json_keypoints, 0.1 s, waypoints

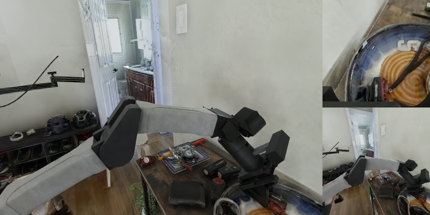R 607 -161 44, 37 -64 -67, -91 -40 -12, 54. Camera 218 -370 438, 40 86 -33, 90 -44 -6
{"arm": {"points": [562.5, -84.2, 125.1, 640.4, -146.1, 48.6, 573.6, -175.8, 40.1]}}

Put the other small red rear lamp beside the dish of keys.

{"arm": {"points": [566.4, -91.0, 119.4, 645.9, -151.8, 43.6, 579.5, -182.7, 34.7]}}
